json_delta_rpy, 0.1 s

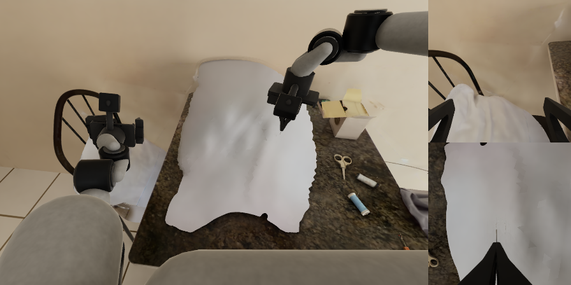R 458 -107 218, -16 8 -98, 44 90 0, 0. L 537 327 172, 96 13 -23, 9 -98 -17, 89. Base. Camera 65 62 560, 70 0 -71, 0 -100 0

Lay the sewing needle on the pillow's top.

{"right": {"position": {"x": 14.2, "y": 4.5, "z": 1.5}, "rotation": {"roll": 0.2, "pitch": 0.3, "yaw": -3.2}}}
